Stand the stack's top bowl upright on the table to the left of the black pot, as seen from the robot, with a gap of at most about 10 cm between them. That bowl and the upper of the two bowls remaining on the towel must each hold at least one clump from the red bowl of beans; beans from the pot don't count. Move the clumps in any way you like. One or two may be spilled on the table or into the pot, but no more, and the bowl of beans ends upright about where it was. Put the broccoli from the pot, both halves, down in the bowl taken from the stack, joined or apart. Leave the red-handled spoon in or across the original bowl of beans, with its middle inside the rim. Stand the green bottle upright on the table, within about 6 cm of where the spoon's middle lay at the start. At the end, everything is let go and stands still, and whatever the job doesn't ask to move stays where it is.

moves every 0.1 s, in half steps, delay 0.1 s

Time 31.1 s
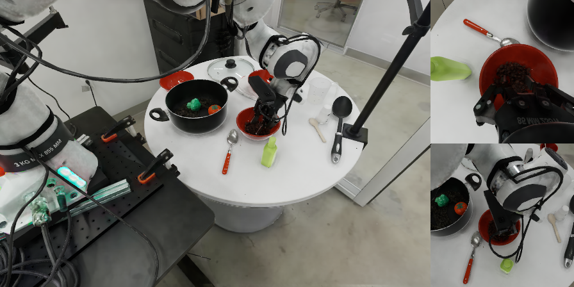C549 R534651398459590489473500596050e481515357

R496484497498500500477
R494488497498500500486
R492488497
R492488497
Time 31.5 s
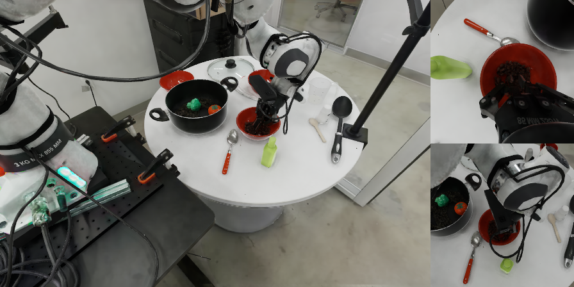C549 R534650398459591489473499596021e481514357

R494488497
R496490497
R500490498
R504492499
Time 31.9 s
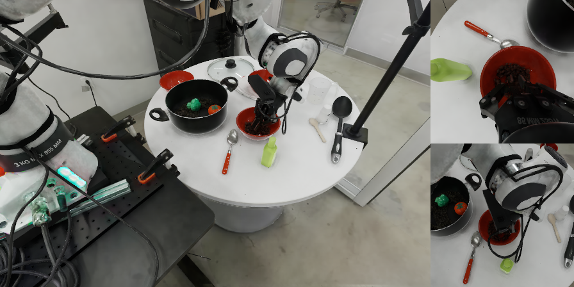C549 R533650398459590489473500596021e481513357

R504494499
R504496499
R502506498
R501514496
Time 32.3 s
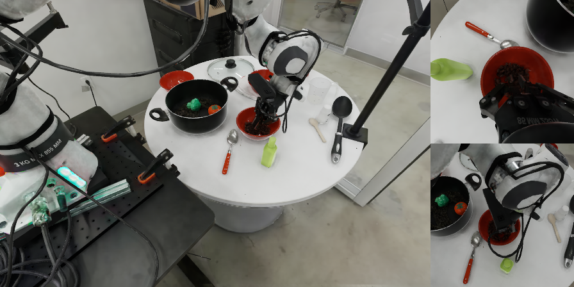C549 R533649398459591489473500596021e480512357

R501520496
R502520498
R504522501
R506522501
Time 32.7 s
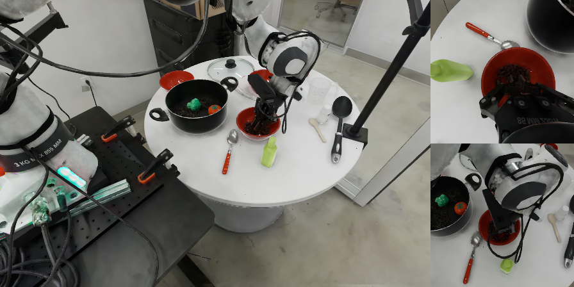C549 R533649397459590488473500596021e480512357

R506522501
R506522503
R506522503500500498509
R506522503500500498509
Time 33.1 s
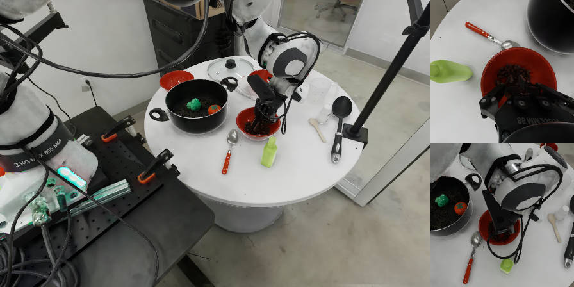C549 R532650397459590488473500596023e481512357

R506522503500500500516
R504522501500500500509
R504520503500500500516
R506520503500500498508
